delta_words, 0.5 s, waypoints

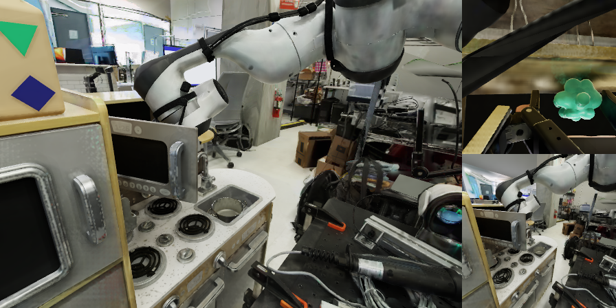R -284 248 652, -77 57 29, -38 -6 -92, 63. Camera 511, 2 36 93, 100 -5 0

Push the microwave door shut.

R right 1 up 3 near 1 ccw 1 close 1
